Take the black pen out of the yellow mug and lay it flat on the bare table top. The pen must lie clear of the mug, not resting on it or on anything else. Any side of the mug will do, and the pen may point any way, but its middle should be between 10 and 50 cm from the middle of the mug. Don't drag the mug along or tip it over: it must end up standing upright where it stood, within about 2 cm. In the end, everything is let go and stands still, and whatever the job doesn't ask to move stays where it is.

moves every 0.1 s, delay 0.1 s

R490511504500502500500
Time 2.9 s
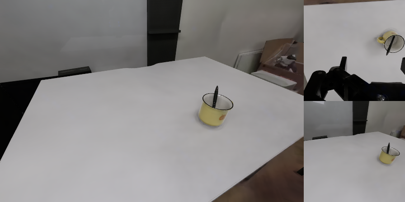C537 R604480324497599513407502464088e623404196

R480521507501505500500
R480520508501505500500
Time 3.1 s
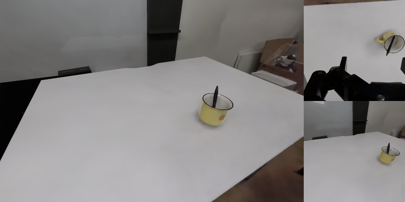C537 R602482324498599513406503465088e622403197

R474525510501507501500
R471527512502509501500
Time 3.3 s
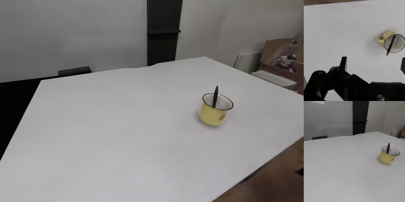C537 R599486325499599514405503468088e622402199

R468531514503510502500
R466534514503512501500
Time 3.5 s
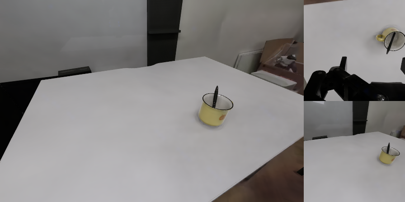C537 R596489326499599515404503471088e621401200

R466536514503514502500
R466536514502514502500
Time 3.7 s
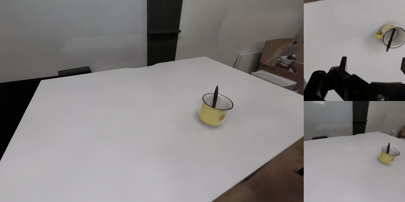C537 R592494328500599516403504476088e619399204

R466537514502515502500
R466537515503516502500
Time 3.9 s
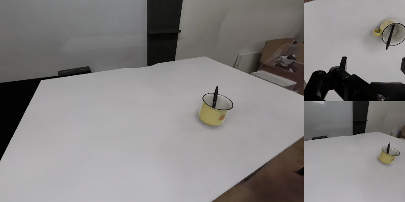C537 R586500330501598518401503485088e616397209

R467537515503516502500
R468538515503516502500
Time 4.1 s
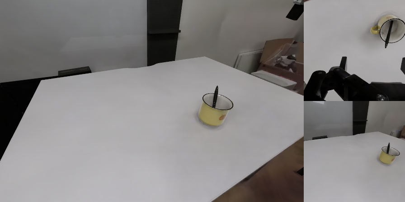C537 R582504331501598519401503491088e614395213

R470539516503516502500
R473539517503516501500
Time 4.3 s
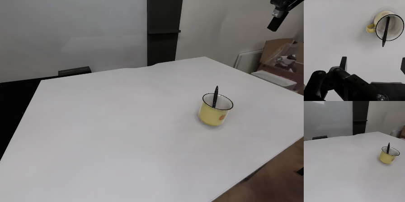C537 R577510333502598521400502498088e611394219

R475540518502515501500
R476540519502515500500
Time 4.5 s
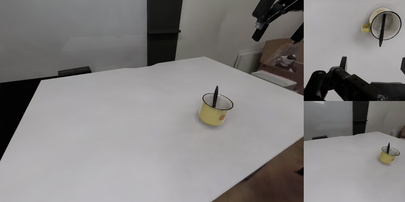C537 R572515334503598522400501506088e607392225

R476539521503514500500
R476540523503513500500
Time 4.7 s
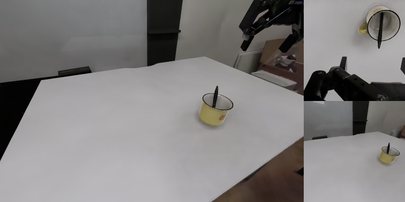C537 R569521335504597523401501513088e603392232

R477541523502511501500
R479539522501510502500
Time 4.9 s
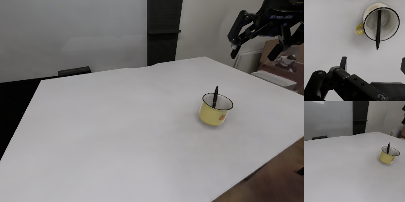C537 R566527337507597524402502519088e600392239

R482531520501508502500
R486527518501506502500
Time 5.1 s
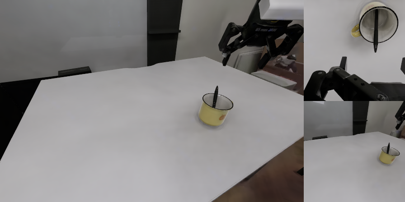C537 R563534339508597524403502524088e598393248

R489522517501504501500
R492519515
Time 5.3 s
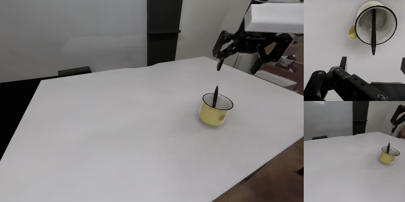C537 R562536340508597524403501526088e598394253

R493516513
R494513512
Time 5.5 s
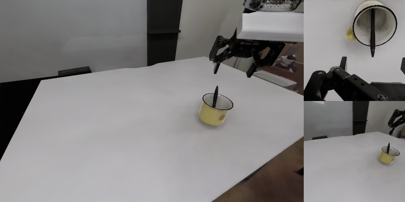C537 R561539341508597524404502527088e597395257

R496511512
R497510512
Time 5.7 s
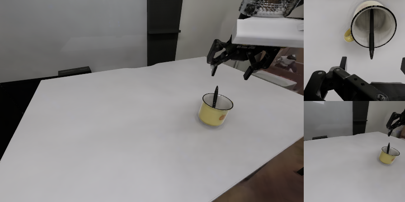C537 R560541341509597524404502527088e597396260

R498510511
R497510511
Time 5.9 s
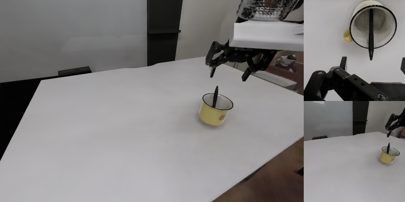C537 R560543342509597524404502527088e597397262

R497507510
R497504509
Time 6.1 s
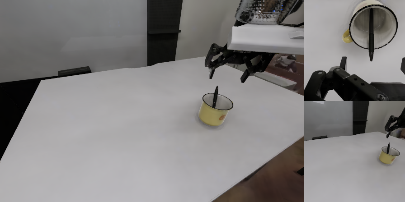C537 R560544342509597524404502528088e597397264

R497501508
R498500507
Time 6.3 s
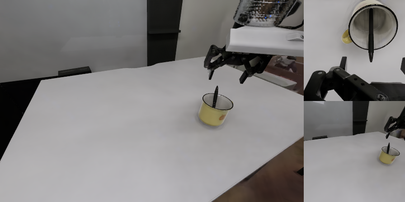C537 R560545343508597523404502528088e597398264

R498500507
R499500506
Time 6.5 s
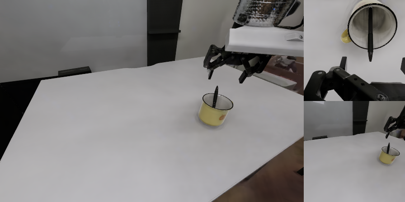C537 R559545343508597524404501528088e597398265

R499500504
hold
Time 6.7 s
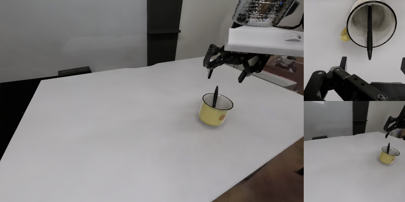C537 R559545344508597524404501528088e597398265

hold
hold
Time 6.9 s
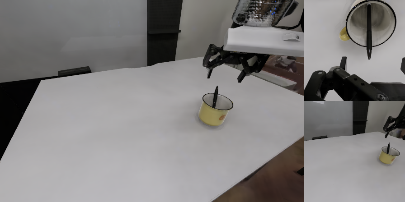C537 R559545345508597524404500528088e597398266

hold
hold
R501510502500502500476
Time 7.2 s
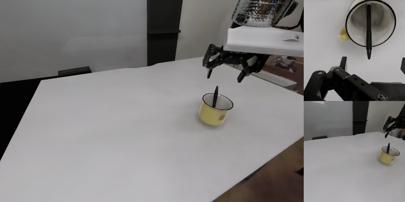C537 R559545345508597524404500528088e597398266

R501517504500503501476
R501519504500502501479
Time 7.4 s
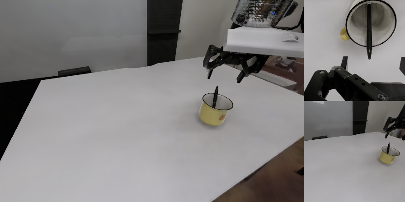C537 R559545345508597525404500529080e597398267

R500520504499502501471
R499519505500502500481
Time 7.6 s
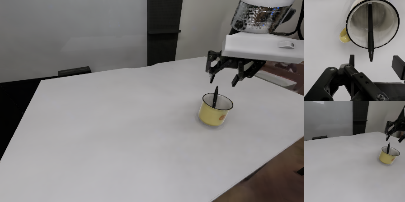C537 R560548345508597525405500530064e597400269

R498516505500502500482
R497511504500501500491
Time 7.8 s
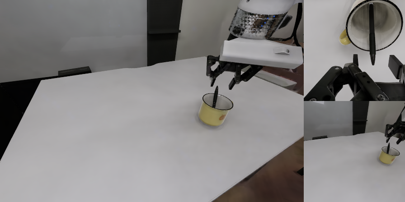C537 R560551346508597525405500531050e597401272

R498509504500500500491
R498508504500500500491
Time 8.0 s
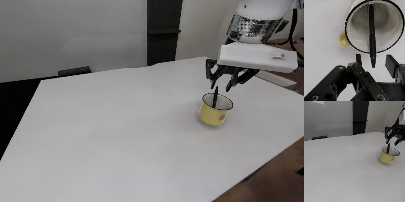C537 R560553346508597524405500531045e596402274

R499509504500500500493
R499507503
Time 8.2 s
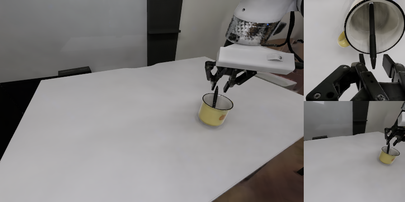C537 R560554346508597524405500531036e596403275

R499507503
R498507503
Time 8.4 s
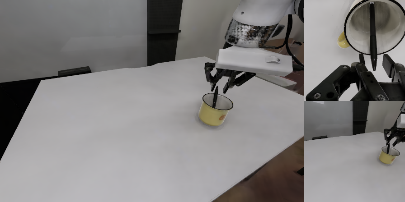C537 R560555347508597524405500531036e596404276

R498505503
R498504502
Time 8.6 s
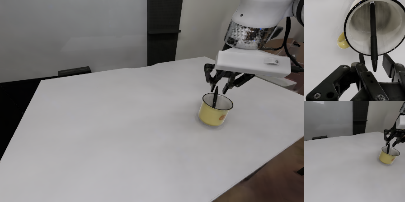C537 R560557347508597524405500531036e595404277

R498502502
R498500501
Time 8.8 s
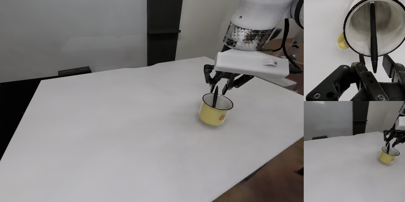C537 R560557347508597524405500531036e595405278

R498499501501500501463
R498499501501500501463
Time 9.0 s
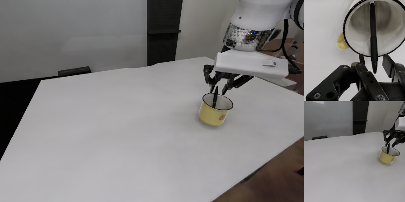C537 R560557347508597524405500531034e595405278

R499499500500500500466
R500500500500500500476
